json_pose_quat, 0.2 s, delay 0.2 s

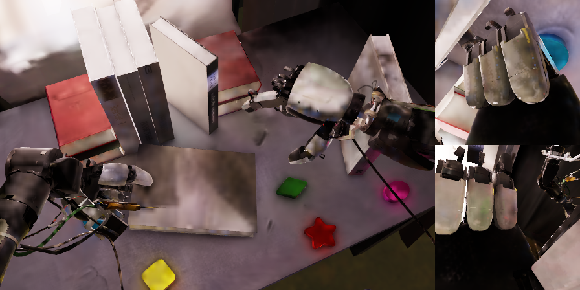R 438 -192 174, 2 77 -63, -81 -35 -46, 98, tips 32 135 72, 36 9 81, 25 77 8, 41 75 -4, 54 73 -18. L 490 59 52, 23 -92 -33, 18 37 -91, 39, tips 36 -103 78, 36 -38 81, 24 -73 13, 39 -71 1, 54 -71 -12. Camera 176 39 738, 43 -20 -88, -42 -91 0
{"right": {"position": [0.438, -0.192, 0.174], "rotation": [0.385, -0.801, 0.418, 0.188], "gripper": 0.098, "thumb": [0.032, 0.135, 0.072], "index": [0.036, 0.009, 0.081], "middle": [0.025, 0.077, 0.008], "ring": [0.041, 0.075, -0.004], "little": [0.054, 0.073, -0.018]}, "left": {"position": [0.490, 0.059, 0.052], "rotation": [0.145, 0.010, 0.815, -0.561], "gripper": 0.039, "thumb": [0.036, -0.103, 0.078], "index": [0.036, -0.038, 0.081], "middle": [0.024, -0.073, 0.013], "ring": [0.039, -0.071, 0.001], "little": [0.054, -0.071, -0.012]}}

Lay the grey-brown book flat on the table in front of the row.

{"right": {"rotation": [0.386, -0.801, 0.418, 0.188]}, "left": {"position": [0.485, 0.066, 0.045], "rotation": [0.171, 0.052, 0.845, -0.504], "gripper": 0.058, "thumb": [0.036, -0.109, 0.079], "index": [0.035, -0.033, 0.082]}}
